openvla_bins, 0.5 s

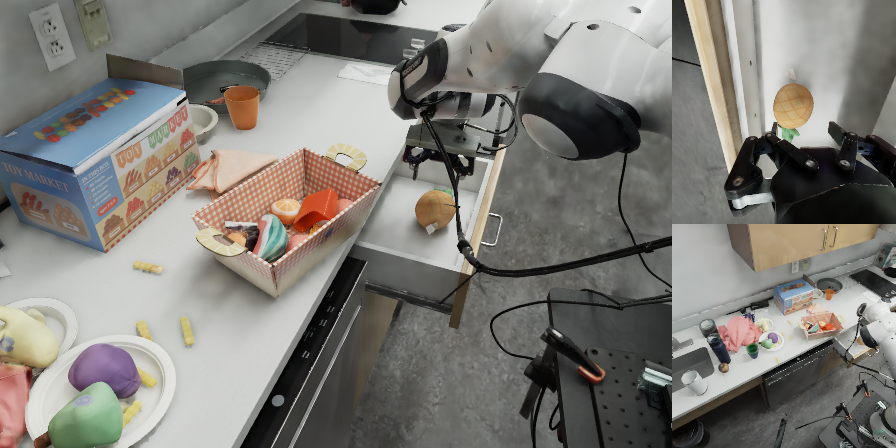R 218 -91 1160, 0 74 67, -94 -23 24, 87. Camera 819, 0 -76 -65

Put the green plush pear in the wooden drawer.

119 128 59 133 72 82 255
